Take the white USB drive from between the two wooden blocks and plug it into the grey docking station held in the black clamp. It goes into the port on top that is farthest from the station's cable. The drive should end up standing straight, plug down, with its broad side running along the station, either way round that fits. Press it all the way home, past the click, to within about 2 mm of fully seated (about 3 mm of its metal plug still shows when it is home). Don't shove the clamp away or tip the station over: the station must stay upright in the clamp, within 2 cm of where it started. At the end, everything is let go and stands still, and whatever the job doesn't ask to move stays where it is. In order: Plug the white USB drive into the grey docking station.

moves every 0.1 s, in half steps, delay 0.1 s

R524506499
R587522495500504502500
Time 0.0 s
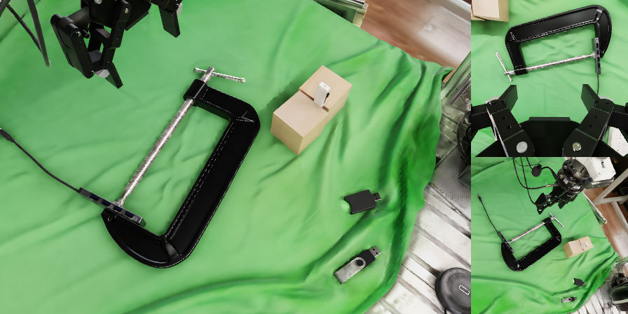C564 R475594328502600501563498577087

R675550500498508502500
R764584515498512502500
R731578518498510502500
R765602544498512502500
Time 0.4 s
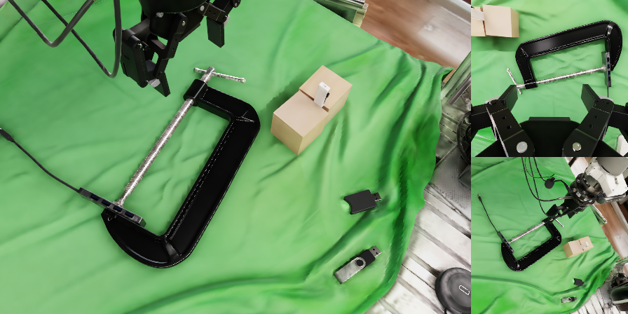C564 R492599328501600501565499576087

R693580538498510502500
R703592557498510502500
R671582556498508502500
R628564546498506502500
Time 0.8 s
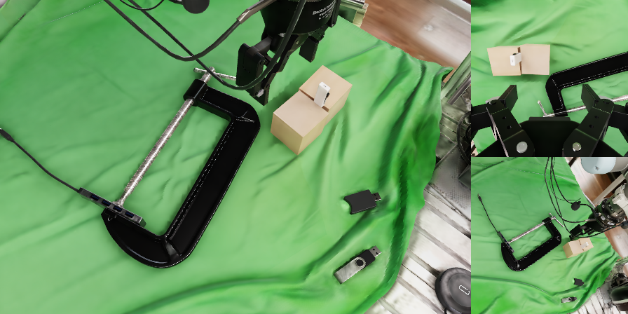C564 R518610333500600500569500573087

R583542531
R546524519
R523512508
R512506503
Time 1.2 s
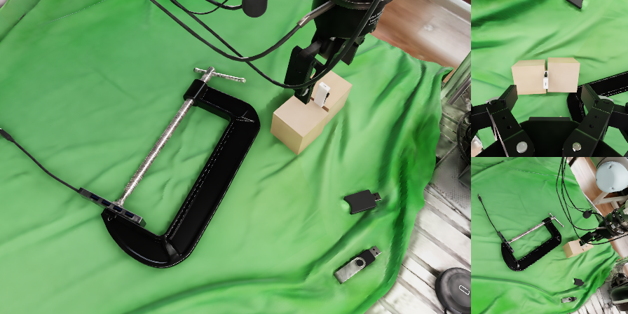C564 R531616337500600499570501572087

R506504501
hold
hold
hold
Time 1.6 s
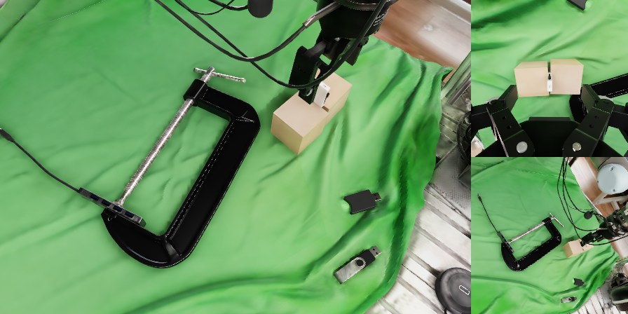C564 R532616338499600499570501571087

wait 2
R498508500500500498483
R498518502500500498483
R498526502500500498466
R498528502500500498466
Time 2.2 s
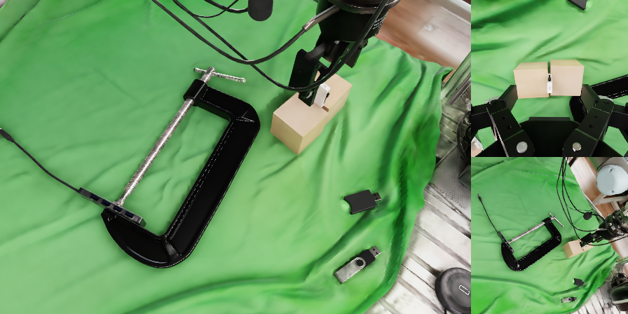C564 R532618338500600499570501571080

R498528502500500500466
R498528502500500500470
R500522502500500500473
R500520502500500500476
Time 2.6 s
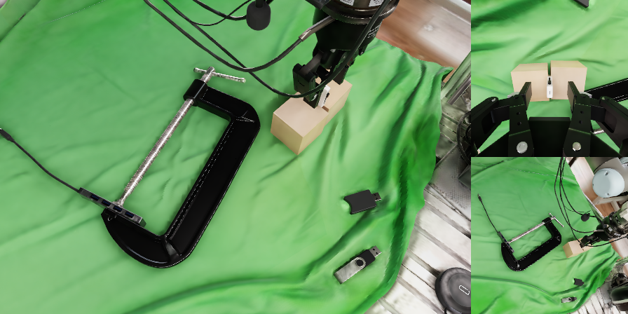C564 R532621338500600499570501571047

R500514500500500500481
R500512500500500500483
R500508500500500500469
R498506502502500500471
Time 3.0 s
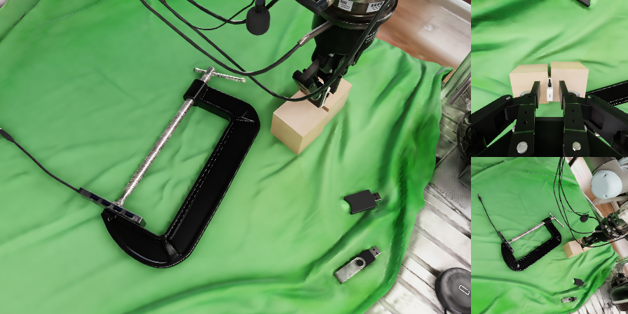C564 R532623338500600499570501571023

R498504502502500500477
R498502502502500500478
R498502502500500500491
R498502502500500500493
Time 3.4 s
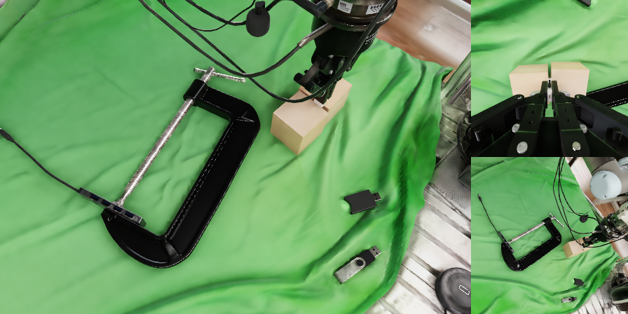C564 R532623338500600499570500571008

R500502500500500500493
R500500500500500500493
R500500500
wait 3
R498494500
R498486500
R500472500
R500460500
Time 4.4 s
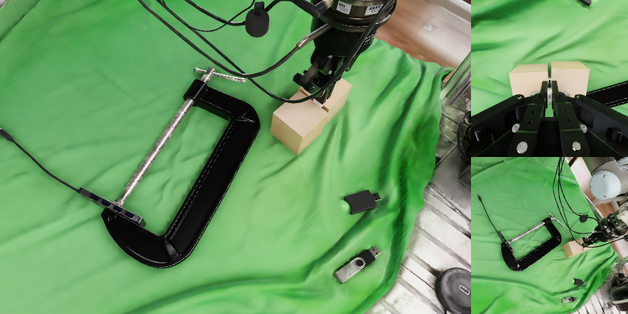C564 R531623338500600500570500571008

R502448500
R502442500
R502452500
R502462500
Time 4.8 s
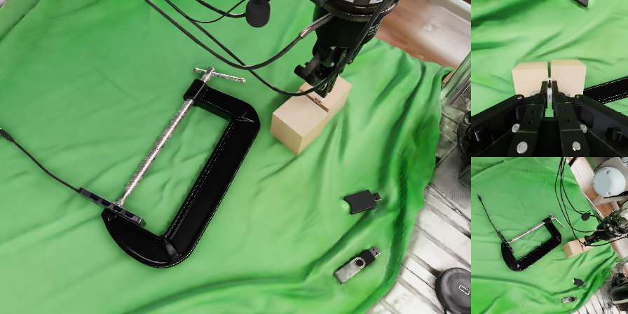C564 R531619338500600500570500571008

R502476500
R502484500
R502488500
R502494500
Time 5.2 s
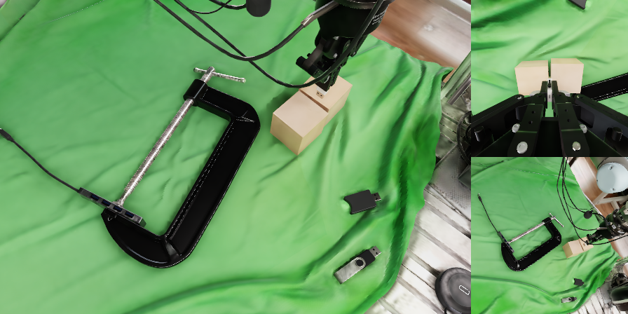C564 R532615338500600500570500571008

hold
hold
hold
R500504498
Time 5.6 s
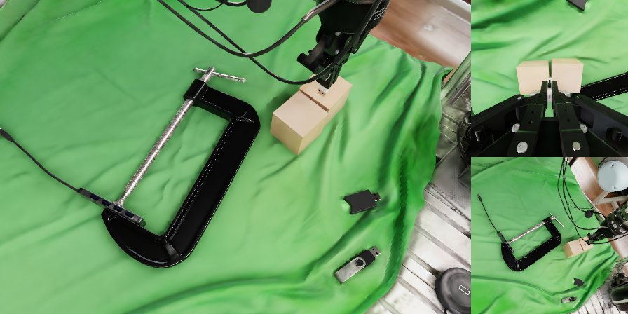C564 R532615338501600499570500571008

R500504498
R498504500
R498504500
hold
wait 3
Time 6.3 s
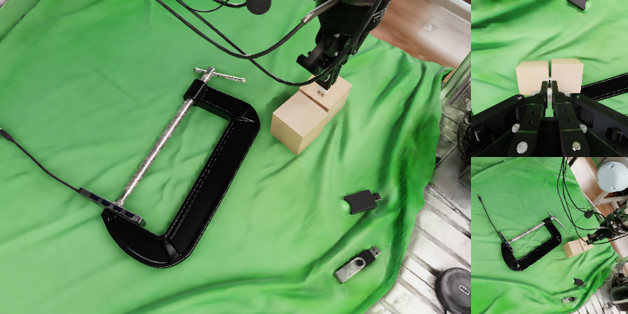C564 R532615338500600499570500571008

hold
R493500491500498500493
R471502467500494500493
R437506433500490500493
R394510396500484500493
R351516366500478500493
R313522346502472500493
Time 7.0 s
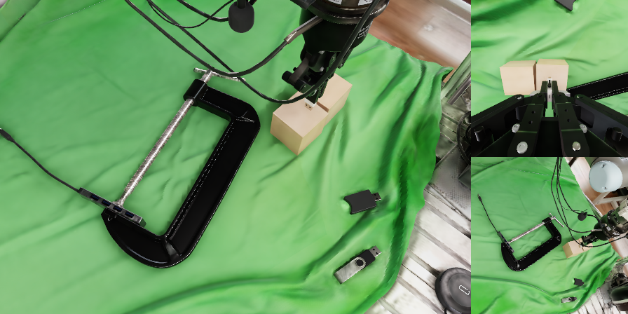C564 R523616329500600500566500575008

R282526338502468498493
R324522377502474498493
R313524384500474498493
R306526395500474498493
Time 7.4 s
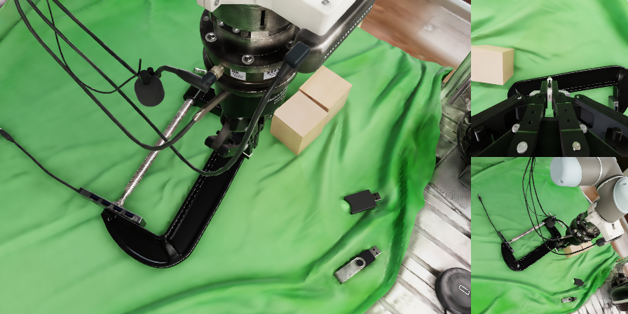C564 R502619313501600500558499581008

R295530402500472498493
R296530414500472498493
R320528433500476498493
R362522453500482498493
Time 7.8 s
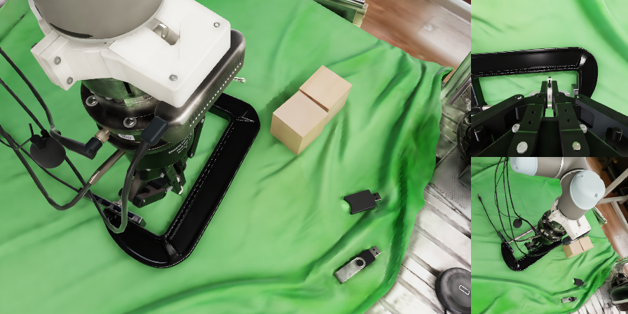C564 R478622301501600501549499587008

R408514472500488498493
R447508484500494498493
R473504493
R488502497
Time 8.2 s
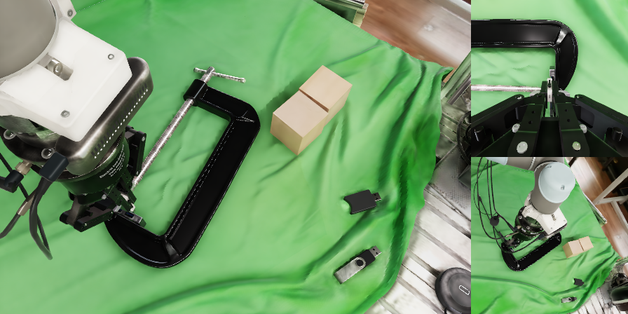C564 R465624296502600501543498590008

R494500499
hold
hold
hold
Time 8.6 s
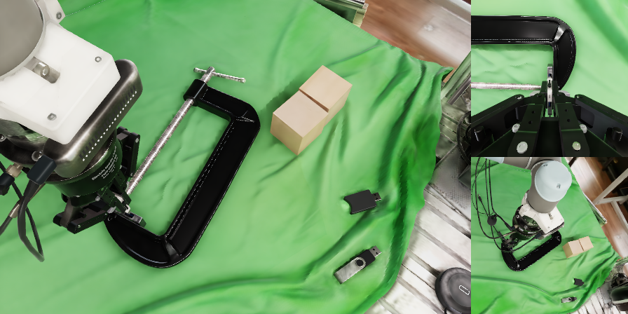C564 R464624296502600501543498590008

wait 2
R502506500
R502510498
R502510498
R502514500
R502516500
R502518500
R500518500
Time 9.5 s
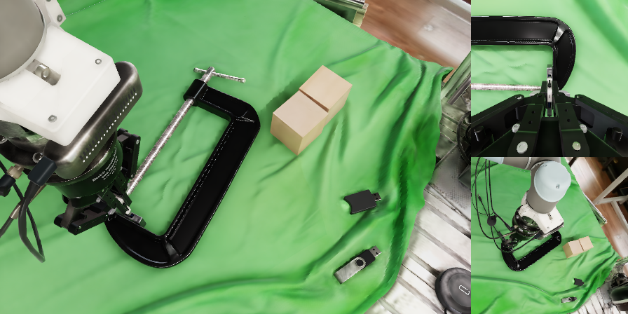C564 R464625296503600501543498590008

R500518500
R500518502
R500514502
R500514502
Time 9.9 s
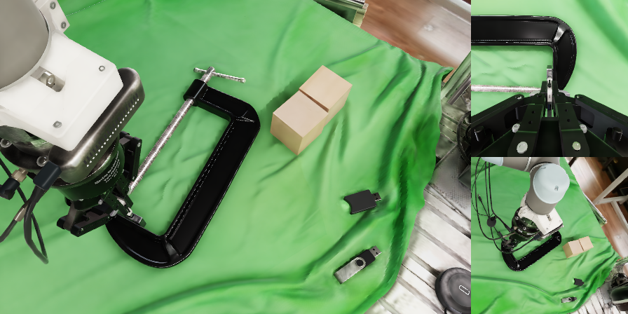C564 R464627296503600501543498590008

R500514500
R500512500
R500512500
R500512500
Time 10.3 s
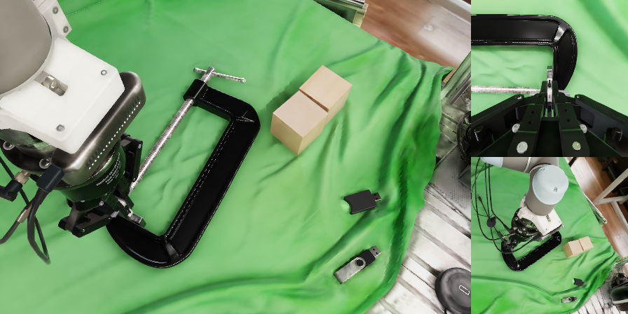C564 R464628296503600501543498590008

R500512500
R500512500
R500514500
R502512500
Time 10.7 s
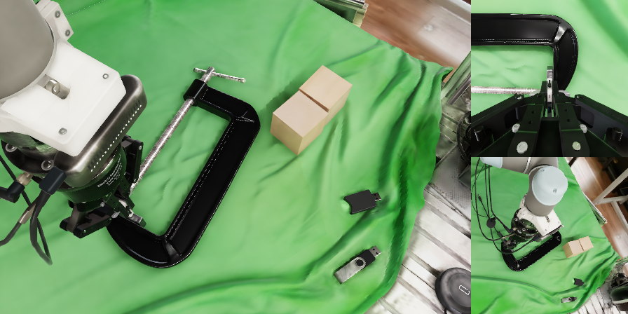C564 R464629296503600501543498590008

R502512500
R500512500
R500514500
R500514500
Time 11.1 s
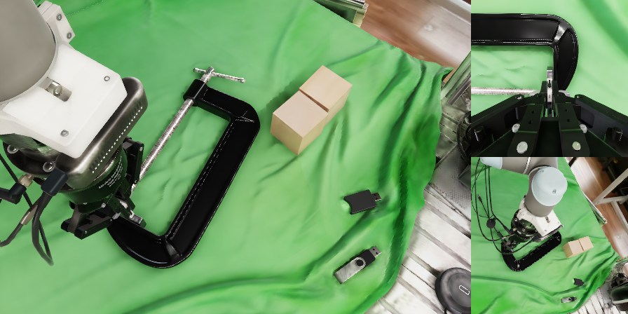C564 R464629296503600500543498590008

R500512502
R500508502
R500508502
R500508502
R500500500
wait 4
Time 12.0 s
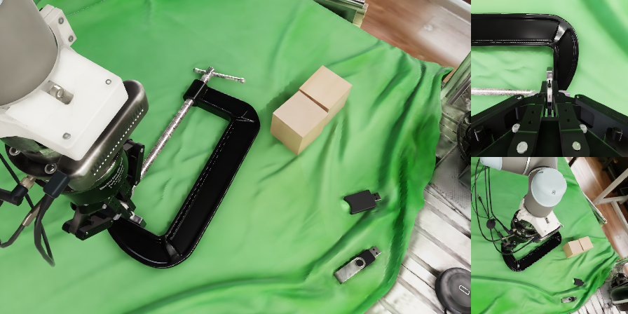C564 R464630296503600501543498590008

hold
hold
hold
hold
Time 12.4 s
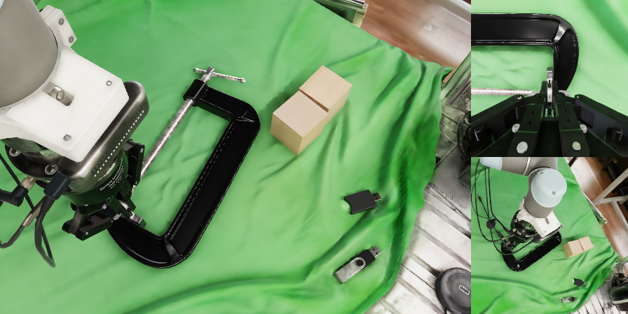C564 R464630296502600501543498590008

hold
R500502500498500500529
R500502500498500500529
R500502500498500500529
R500500500500500500529
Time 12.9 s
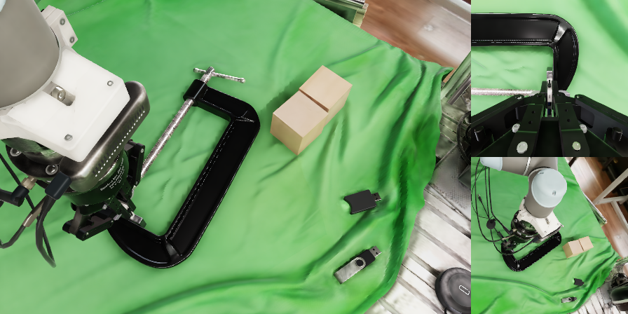C564 R464630296502600501543498590013

R500498500500500500517
hold
hold
hold
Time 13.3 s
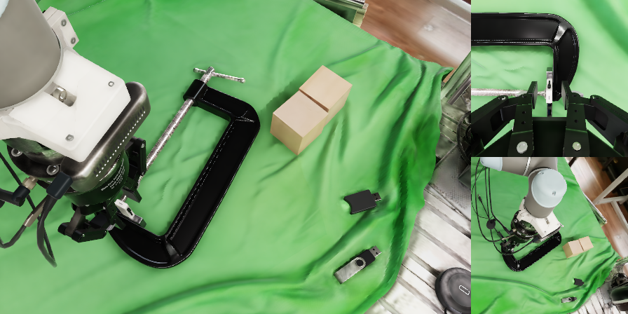C564 R464630296502600501543499590036

hold
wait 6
R500486500500500500540
R500472500500500500540
R500432500500500500540
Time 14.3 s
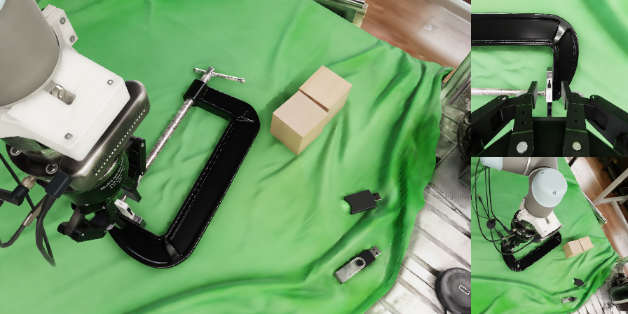C564 R464630296502600500543499590036

R500398500500500500540
R500374500500500500538
R500360502500500500523
R500390502500500500511
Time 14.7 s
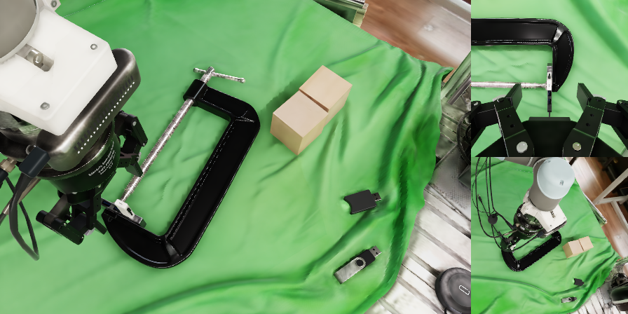C564 R464619296502600500543499590076

R500424502500500500511
R500456502
R500478502
R500492500
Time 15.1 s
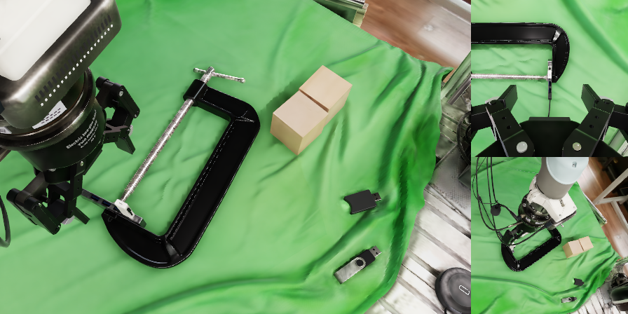C564 R464608296502600500543499590087

hold
R500508500
R500510500
R500510500
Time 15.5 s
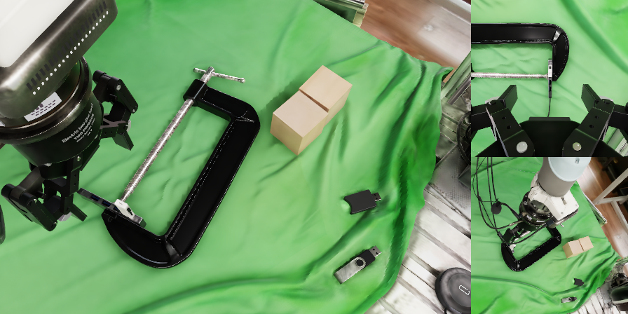C564 R464607296502600500543499590087

R500508500
R500506500
hold
hold
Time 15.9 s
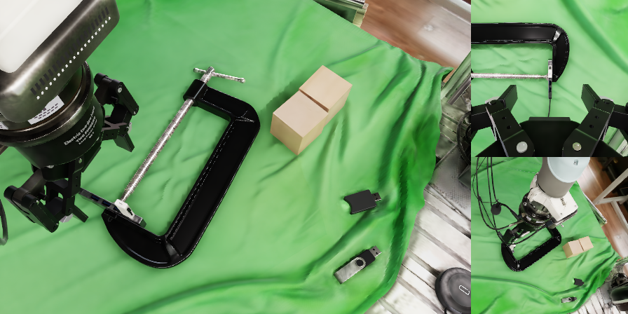C564 R464608296502600500543499590087

hold
hold
hold
hold
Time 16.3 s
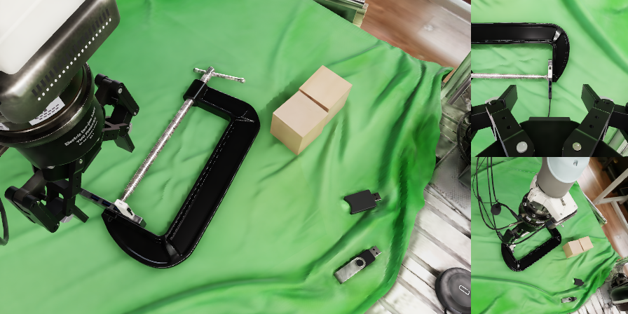C564 R464608296502600500543499590087

hold
hold
hold
hold
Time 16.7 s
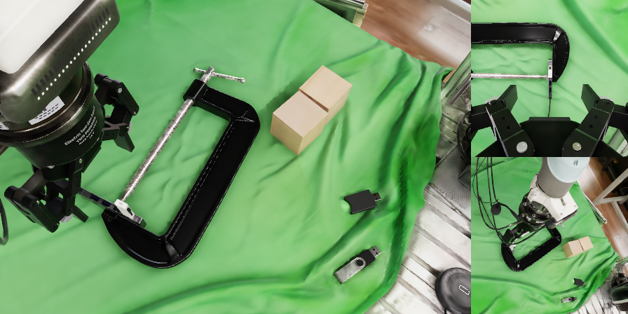C564 R464608296502600500543499590087

hold
hold
hold
hold
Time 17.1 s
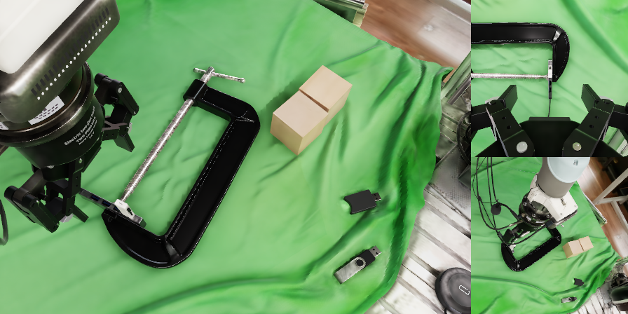C564 R464608296502600500543499590087

done
